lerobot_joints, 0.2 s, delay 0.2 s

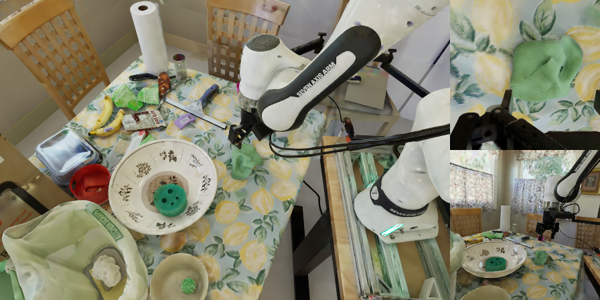R joints -7 -2 -17 -153 -1 152 29, 385 -169 134, 0 -1 -100, 78 62 -1, 88. Camera 423 351 812, 4 -58 -82, -100 -8 0
{"j1.pos": -6.7, "j2.pos": -1.6, "j3.pos": -17.1, "j4.pos": -152.8, "j5.pos": -1.4, "j6.pos": 152.2, "j7.pos": 28.6, "grip.pos": 100}

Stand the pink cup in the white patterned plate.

{"j1.pos": -9.3, "j2.pos": 8.4, "j3.pos": -18.1, "j4.pos": -139.3, "j5.pos": 7.2, "j6.pos": 145.3, "j7.pos": 18.0, "grip.pos": 100}
